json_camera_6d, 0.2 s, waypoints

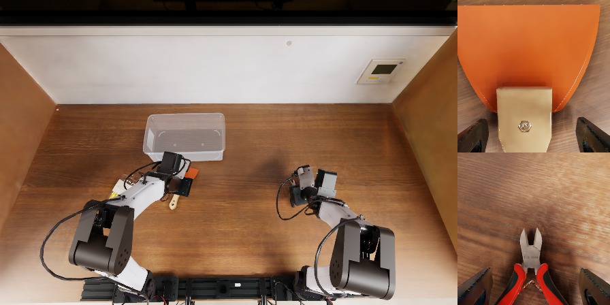R 265 138 923, -15 -9 98, 97 -22 13, 63. L -186 126 927, 7 17 98, 97 22 -11, 63. Camera 896, 1 -47 -88
{"right": {"position": [0.265, 0.138, 0.923], "rotation": [-0.201, -0.973, -0.116, 0.968, -0.216, 0.129], "gripper": 0.063}, "left": {"position": [-0.186, 0.126, 0.927], "rotation": [0.237, -0.960, 0.150, 0.969, 0.222, -0.111], "gripper": 0.063}}

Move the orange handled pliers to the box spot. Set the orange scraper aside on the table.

{"right": {"position": [0.265, 0.138, 0.923], "rotation": [-0.201, -0.973, -0.116, 0.968, -0.215, 0.128], "gripper": 0.023}, "left": {"position": [-0.186, 0.127, 0.927], "rotation": [0.237, -0.960, 0.151, 0.969, 0.222, -0.110], "gripper": 0.023}}
